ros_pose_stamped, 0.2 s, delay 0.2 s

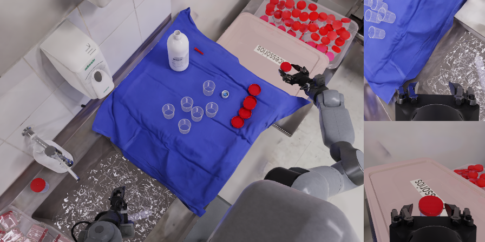R 204 -865 203, 74 -43 -51, -49 -87 1, 69. L 384 38 402, 27 -44 -85, -56 65 -51, 66. Camera 148 26 1498, 21 -28 -94, -80 -60 0
right_pose: {position: {x: 0.2035, y: -0.8648, z: 0.2032}, orientation: {x: 0.842, y: -0.218, z: 0.476, w: 0.132}}
right_gripper: {position: 0.0686}
left_pose: {position: {x: 0.3836, y: 0.0380, z: 0.4016}, orientation: {x: -0.326, y: 0.906, z: -0.265, w: 0.055}}
left_gripper: {position: 0.0655}

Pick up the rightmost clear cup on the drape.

right_pose: {position: {x: 0.1952, y: -0.8619, z: 0.2251}, orientation: {x: 0.841, y: -0.221, z: 0.476, w: 0.133}}
right_gripper: {position: 0.0696}
left_pose: {position: {x: 0.3834, y: 0.0379, z: 0.4014}, orientation: {x: -0.326, y: 0.906, z: -0.265, w: 0.054}}
left_gripper: {position: 0.0663}
